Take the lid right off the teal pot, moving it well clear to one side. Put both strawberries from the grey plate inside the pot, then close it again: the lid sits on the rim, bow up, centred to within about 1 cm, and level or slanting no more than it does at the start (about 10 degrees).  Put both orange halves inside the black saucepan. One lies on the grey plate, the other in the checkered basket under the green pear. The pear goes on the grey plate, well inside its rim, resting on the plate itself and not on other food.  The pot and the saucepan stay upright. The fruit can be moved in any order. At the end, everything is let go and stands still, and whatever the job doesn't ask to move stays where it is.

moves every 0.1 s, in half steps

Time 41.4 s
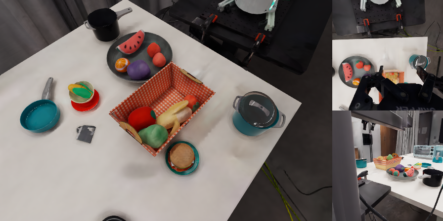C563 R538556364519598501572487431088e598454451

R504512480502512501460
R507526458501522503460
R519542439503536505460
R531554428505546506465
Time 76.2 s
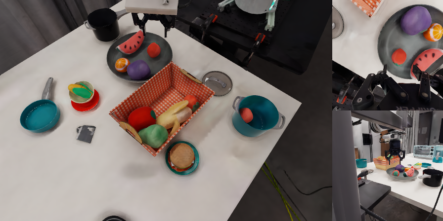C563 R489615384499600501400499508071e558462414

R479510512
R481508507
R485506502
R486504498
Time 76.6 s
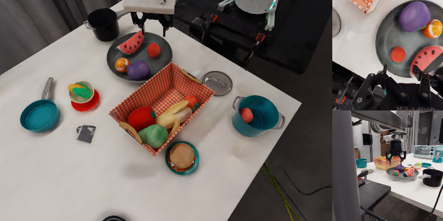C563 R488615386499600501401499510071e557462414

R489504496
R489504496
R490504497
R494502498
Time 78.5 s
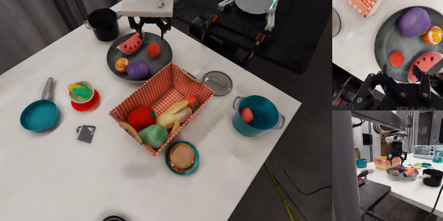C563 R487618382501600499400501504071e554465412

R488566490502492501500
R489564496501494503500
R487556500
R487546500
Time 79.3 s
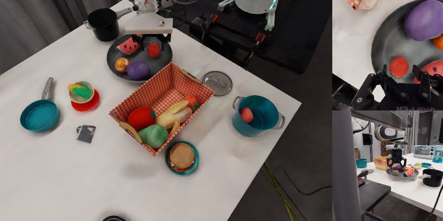C563 R487630382502600500400502501071e546471406

R493520502
R496514505
R498510506
R502508507
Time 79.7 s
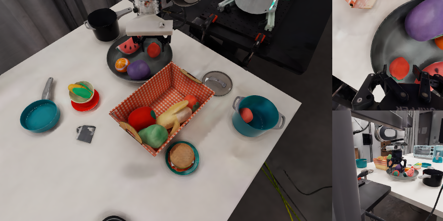C563 R487631382502600500400502501071e545472406

R502508507
R502508507
R502508507
R502508507
R502506507501500504460
R501504504501500503460
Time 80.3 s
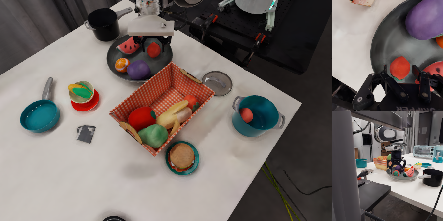C563 R487632383501600500400501501063e545472406

R500502500501500503460
R499500497499500502460
R501498498500500500460
R501498498500500500460
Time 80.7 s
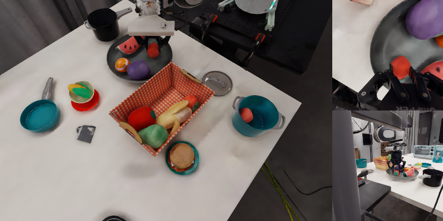C563 R487632383500600500400500501042e545472406

R501500498500500500460
R501500498500500500460
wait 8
R505478504
R509458505
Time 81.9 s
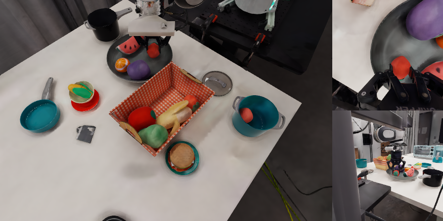C563 R487632382500600500400500501042e546472406

R514428509
R524404512
R530388505
R534382498
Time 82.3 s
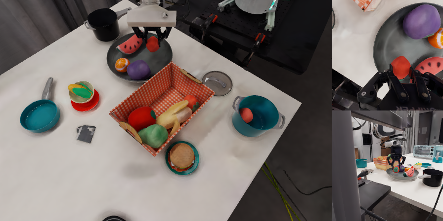C563 R487622382499600500400499500042e552467409

R543390482501496496490
R553402470501490496490
R562422461503486499490
R570436457503484499490
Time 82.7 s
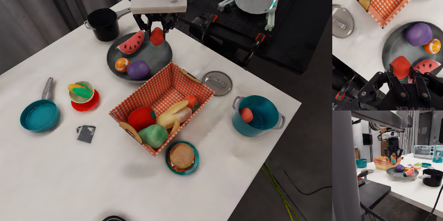C563 R493610376499600499400499493042e562460415

R574448456503484499490
R576452457503484499490
R575454454504484499490
R575452454504484499490
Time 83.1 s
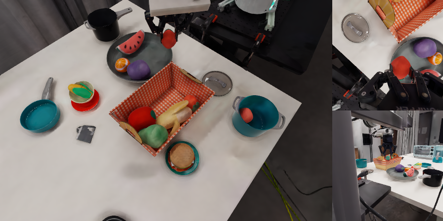C563 R503605367500600499402500483042e569457418

R575452454504484499490
R574452456504484501490
R572452457504484501490
R570452457504484501490
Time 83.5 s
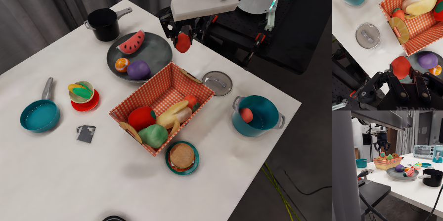C563 R513600357500600499404500473042e574456420

R567456454504482501490
R565460451504482501490
R562476448504484501490
R560488443504484501490
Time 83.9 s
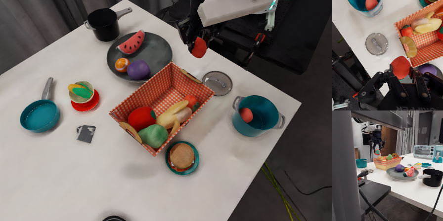C563 R524596348501600498407500462042e577455421

R560498441506484502490
R561504439506484502490
R559510437506484502490
R559514437506484502490
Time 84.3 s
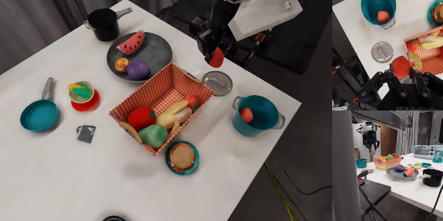C563 R535596340501600498412500452042e579455418

R558518434506484502490
R557518432504484501490
R555520429503484503490
R555520429503484503490
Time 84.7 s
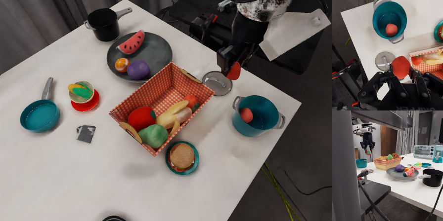C563 R546599331501600499418500443042e579456413

R556520427503484503490
R556520427503484503490
R555520425503484505490
R555522425503484505490
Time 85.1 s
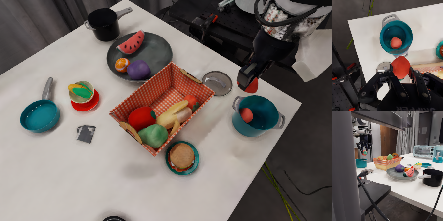C563 R556601322502600499424501435042e580458407

R553522422503484505490
R553524422501484504490
R551534424501484504490
R548544425501484504490
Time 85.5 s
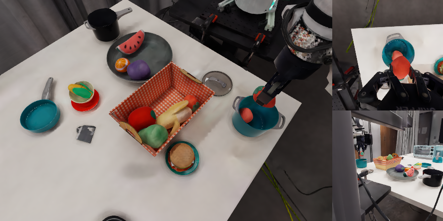C563 R566604312501600499431500427042e580462400

R533562439503490505490
R519576452
R504580466
R496576474
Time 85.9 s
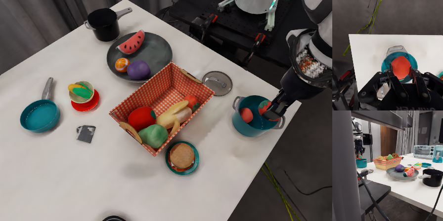C563 R572613307501600500435501424042e579467391

R490566478
R490552478
R489540480
R491532481
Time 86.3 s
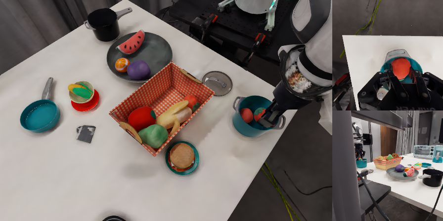C563 R572621306502600501435502424042e578471385

R491526481
R491522482
R491516489
R491510495
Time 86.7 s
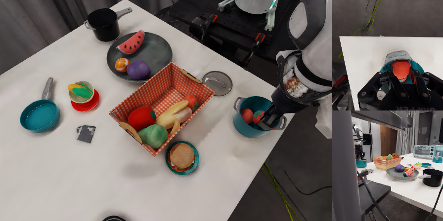C563 R572624306502600501435502424042e578473383

R490506499
R491502501
R491500501
R491500501
R491500501
R491500501
R491500501499504504515
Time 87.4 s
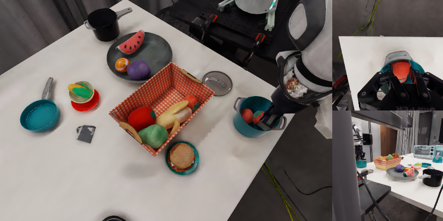C563 R572625306501600500434501425042e578473383

R491500501499504504515
R493500502499502502515
R495500503500500500510
hold
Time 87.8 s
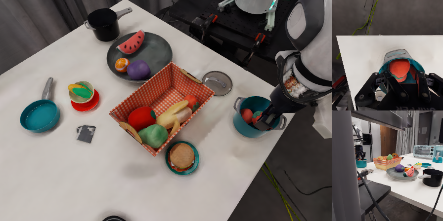C563 R571625306500600500433500425057e578473383

hold
hold
hold
hold
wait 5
